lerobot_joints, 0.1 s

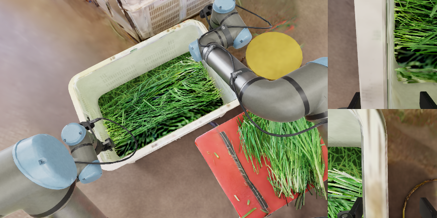R joints -69 -158 -52 -53 91 0, 857 -174 312, 13 6 -99, 35 -94 -1, 77. L joints -71 -120 -138 -13 92 -1, 406 369 313, -1 1 -100, 35 -94 -2, 77. Camera 147 -21 1496, 33 9 -94, -10 -99 -13
{"right_j1.pos": -69.4, "right_j2.pos": -157.8, "right_j3.pos": -51.8, "right_j4.pos": -53.3, "right_j5.pos": 91.4, "right_j6.pos": 0.2, "right_grip.pos": 88, "left_j1.pos": -70.7, "left_j2.pos": -119.9, "left_j3.pos": -138.3, "left_j4.pos": -13.5, "left_j5.pos": 91.7, "left_j6.pos": -0.9, "left_grip.pos": 88}

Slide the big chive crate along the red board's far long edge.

{"right_j1.pos": -69.9, "right_j2.pos": -157.9, "right_j3.pos": -51.3, "right_j4.pos": -54.1, "right_j5.pos": 91.1, "right_j6.pos": -0.6, "right_grip.pos": 88, "left_j1.pos": -71.1, "left_j2.pos": -119.4, "left_j3.pos": -138.2, "left_j4.pos": -13.9, "left_j5.pos": 91.1, "left_j6.pos": -1.7, "left_grip.pos": 88}
